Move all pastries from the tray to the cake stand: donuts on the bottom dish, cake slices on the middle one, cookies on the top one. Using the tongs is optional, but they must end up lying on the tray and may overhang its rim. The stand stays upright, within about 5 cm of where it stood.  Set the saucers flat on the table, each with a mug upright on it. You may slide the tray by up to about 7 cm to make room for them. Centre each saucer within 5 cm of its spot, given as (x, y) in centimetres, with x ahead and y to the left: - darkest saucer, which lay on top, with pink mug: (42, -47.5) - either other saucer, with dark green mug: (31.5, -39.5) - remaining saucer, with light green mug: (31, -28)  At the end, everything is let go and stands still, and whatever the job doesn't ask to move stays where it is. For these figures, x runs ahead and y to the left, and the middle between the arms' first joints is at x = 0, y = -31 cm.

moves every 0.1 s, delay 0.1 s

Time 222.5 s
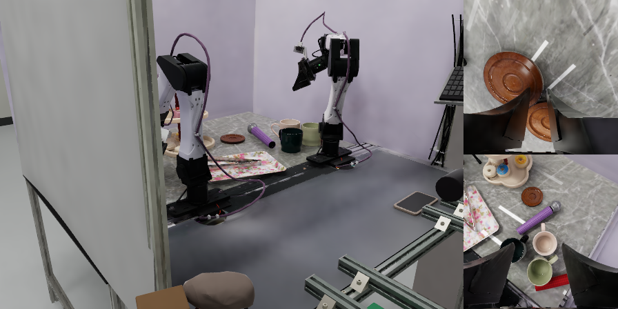C522 R564586661414546524527502596087 L426644570494587550596518480027

L501504507
L502505506
L502504505500500499472
L502503503500500499472
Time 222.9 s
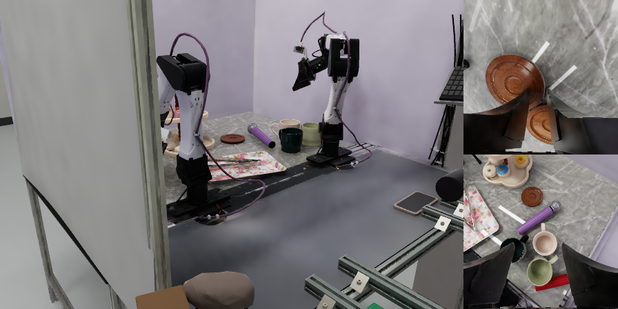C522 R564586661414546524527502596087 L426644571494586551596519480027

L504504500499500498480
L505505498498501497489
L505504498499501497489
L505505498499501497489
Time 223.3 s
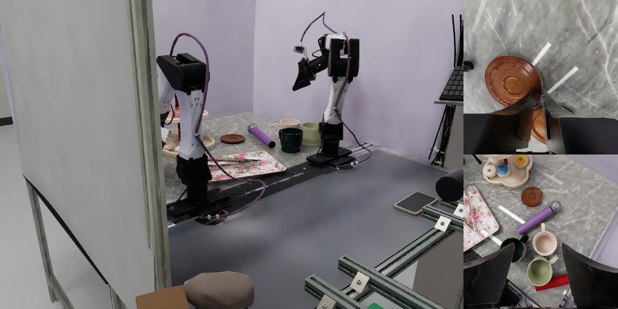C522 R564586661414546524527502596087 L425644572492585552596521481011

L506496496498501496490
L508487494497501496490
L508474494497501496490
L506460496498501497490
L503455499
L498454504503501501490
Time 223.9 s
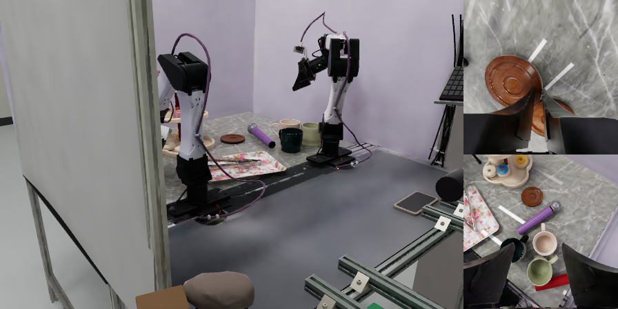C522 R564586661414546524527502596087 L427640570496588548597516480011

L498466504504501502490
L500478502
L500484502
L499484504503501501490
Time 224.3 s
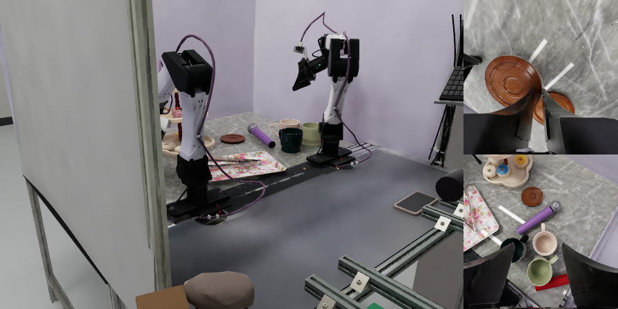C522 R564586661414546524527502596087 L427634570496588548597516480011

L498483505504501502490
L497483505504501502490
L496484506504501502490
L497487506504501502490
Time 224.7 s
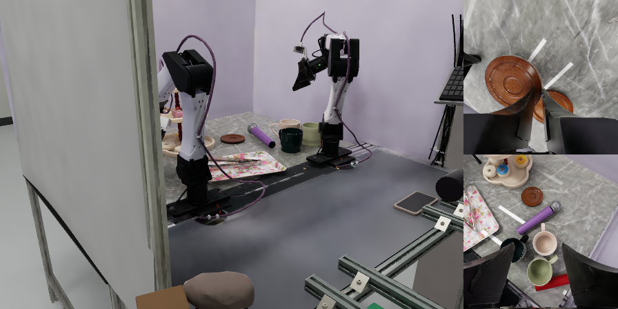C522 R564586661414546524527502596087 L427633570496588547597515480011

L498493504
hold
hold
L500502499
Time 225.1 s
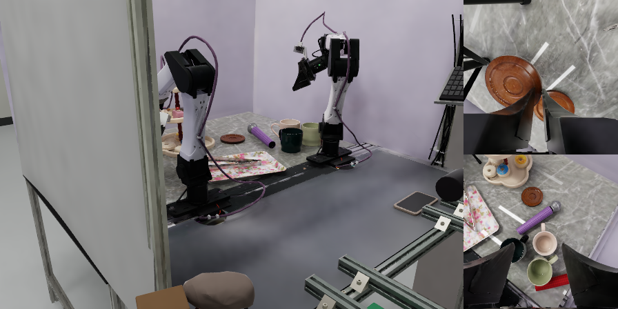C522 R564586661414546524527502596087 L426630572495586551596518480011

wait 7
L515495506499498499490
L530488513499496498490
L551478523499494498490
L563468528500492499490
L567464532500490500490
